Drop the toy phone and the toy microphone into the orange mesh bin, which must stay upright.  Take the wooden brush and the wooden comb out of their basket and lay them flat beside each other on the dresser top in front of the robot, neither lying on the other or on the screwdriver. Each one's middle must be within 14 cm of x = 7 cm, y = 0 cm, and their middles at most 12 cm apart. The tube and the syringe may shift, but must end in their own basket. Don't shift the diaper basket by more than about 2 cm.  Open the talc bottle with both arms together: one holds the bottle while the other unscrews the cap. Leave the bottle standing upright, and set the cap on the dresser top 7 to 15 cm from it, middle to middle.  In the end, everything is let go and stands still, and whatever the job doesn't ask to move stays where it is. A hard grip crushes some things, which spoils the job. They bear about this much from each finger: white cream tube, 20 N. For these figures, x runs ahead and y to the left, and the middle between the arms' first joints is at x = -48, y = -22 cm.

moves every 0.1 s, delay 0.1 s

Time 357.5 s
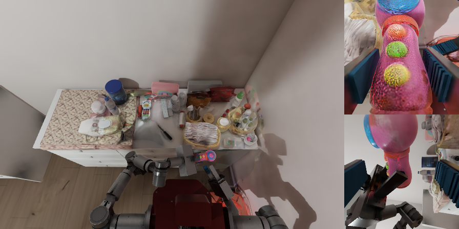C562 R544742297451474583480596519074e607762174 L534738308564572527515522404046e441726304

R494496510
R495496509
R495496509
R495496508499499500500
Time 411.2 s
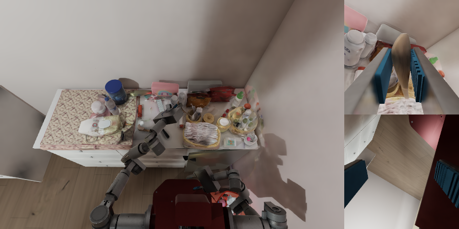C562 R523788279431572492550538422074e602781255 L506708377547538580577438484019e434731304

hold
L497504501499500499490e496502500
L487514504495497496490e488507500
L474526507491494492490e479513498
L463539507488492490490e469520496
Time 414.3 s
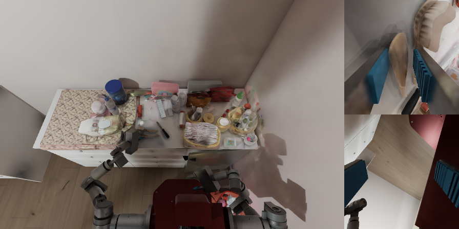C562 R523788279431572492550538422074e602781255 L440780359529574560512435575030e376753275

L500497503
L497489495500500500540
L494481487500501501540
L499480491503507506516
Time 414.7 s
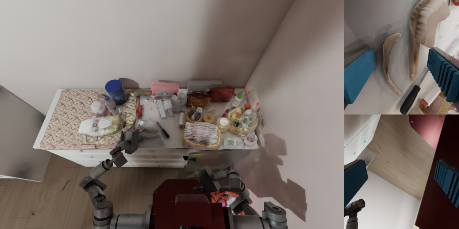C562 R523788279431572492550538422074e602781255 L440777358530575560512435575065e374750276

L506480497506512509500
L509479500507513510500
L508481501507513511500e496479510
L509482501507513511500e496478510
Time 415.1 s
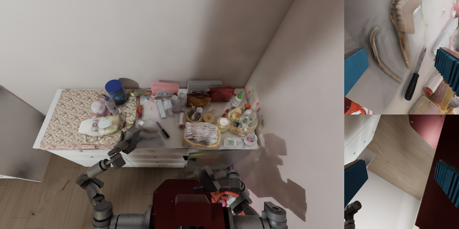C562 R523788279431572492550538422074e602781255 L442768356530573561533432565073e373744279

L509482501506513510500
L505490501503507505500
L501497501
hold
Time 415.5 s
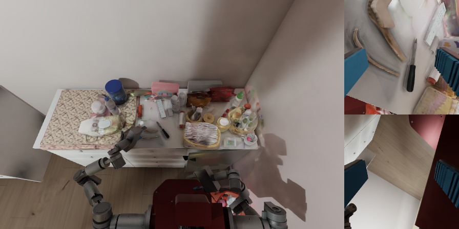C562 R523788279431572492550538422074e602781255 L445761357531571563549432554073e372737283

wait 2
L501500502501501501500e501501501
L504499508503503502500e503502502
L509499516506506503500e507504505
L514498524509508505500e511507507
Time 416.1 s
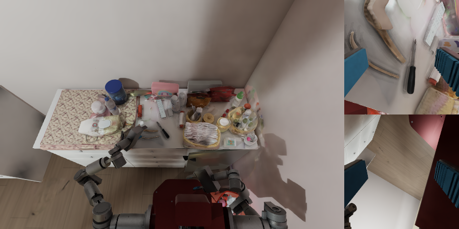C562 R523788279431572492550538422074e602781255 L446761359531570564553431550073e373738283

L518497530512510508500e514508509
L521497533514513510500e516508510
L524497534516514512500e518510510
L526497534518515514500e521510510
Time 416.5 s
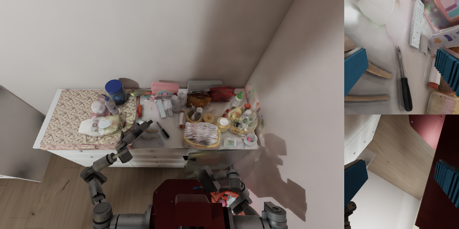C562 R523788279431572492550538422074e602781255 L454761373534562571569432526073e379741287

L529496534519516516500e522510511
L532497531519516517500e524509511
L534497527519516519500e524508510
L534497523519515519500e524507509
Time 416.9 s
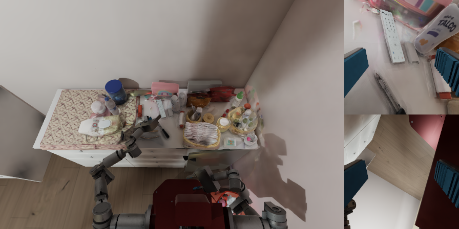C562 R523788279431572492550538422074e602781255 L467760387538549578586451489073e389745291

L534497519518515518500e522506508
L533498514517514518500e521505507
L530498510515512516500e519504506
L526498507513510513500e515502504
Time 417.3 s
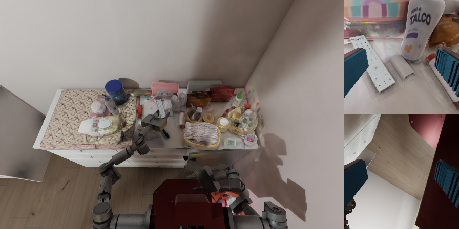C562 R523788279431572492550538422074e602781255 L481759394544538581590483460073e398748294

L519499504509507510500e511502503
L511499502505504506500e507501502
L504499501e502500501
hold
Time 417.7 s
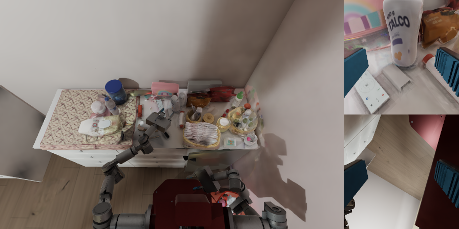C562 R523788279431572492550538422074e602781255 L488758396547534581587499451073e403749295

hold
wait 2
L503503504501500500500
L506506508502500499500
L507507509e517515496
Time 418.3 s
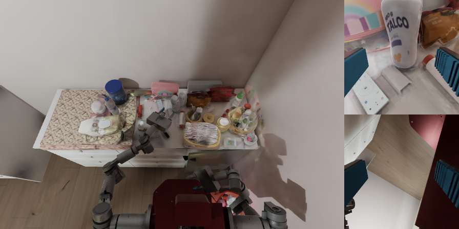C562 R523788279431572492550538422074e602781255 L489759397547533582587500450073e404749295

L507507510501500499500e519515495
L507507509
L506507509502500499500
L507506510
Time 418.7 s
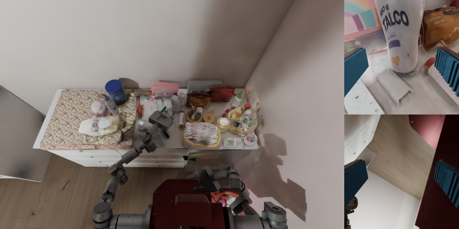C562 R523788279431572492550538422074e602781255 L492762401547531582587500450073e411753294

L506507510501500499500
L506506510502500499500
L507506509e516506497
L507505509501500499500
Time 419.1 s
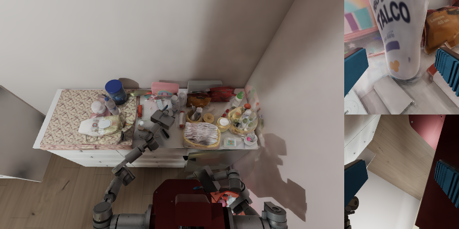C562 R523788279431572492550538422074e602781255 L495765406548528583587500450073e416755294

L507504510
L506505510501500499500
L506506510
L507504511
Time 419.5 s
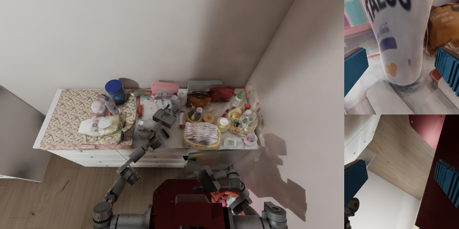C562 R523788279431572492550538422074e602781255 L497768410548527584587500450073e423755294

L507504512
L507503511
L504501506
L505501507
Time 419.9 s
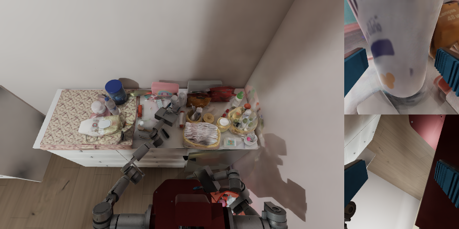C562 R523788279431572492550538422074e602781255 L500770414548527584587499450073e430752295

L506502511
L507502511
L505500506501500500460
L502499501501500500460
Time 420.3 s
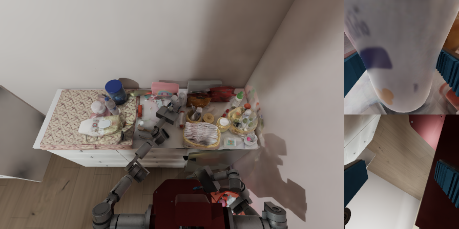C562 R523788279431572492550538422074e602781255 L502771418548527584587500451069e436749296

L500500500500500500460
L500500500500500500460
L499500500500500500460
L498483497
